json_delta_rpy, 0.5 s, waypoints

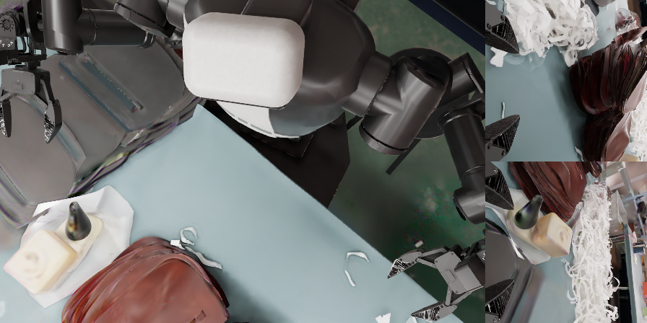R 331 -423 205, 82 32 -48, 28 -95 -15, 92. L 249 441 176, 68 -40 -61, -53 -85 -4, 83. Camera 347 118 1264, -18 -10 -98, -46 89 0

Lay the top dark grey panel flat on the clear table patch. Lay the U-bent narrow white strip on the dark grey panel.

{"right": {"position": {"x": -128.5, "y": 20.9, "z": -20.7}, "rotation": {"roll": 17.8, "pitch": 4.1, "yaw": -16.2}, "grip": 0.90}, "left": {"position": {"x": -48.9, "y": -2.4, "z": -53.3}, "rotation": {"roll": 3.9, "pitch": 6.5, "yaw": -17.7}, "grip": 0.60}}
